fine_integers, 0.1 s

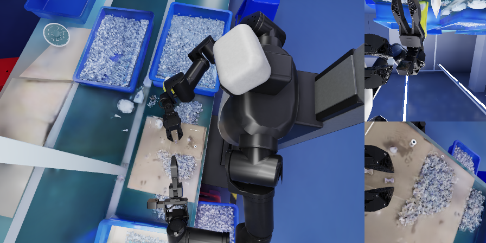R 269 94 57, -23 49 -84, 90 43 1, 27. L 249 212 218, 26 -93 24, -1 25 97, 13. Camera 192 299 1047, 6 -30 -95, -98 -19 0
26851,9364,5720,-13990,-22255,-4228,2724,24876,21209,21770,13133,2226,1822,1262

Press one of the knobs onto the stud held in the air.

27129,9087,5157,-14060,-22536,-3879,2742,24867,21194,21748,13132,2224,1837,0
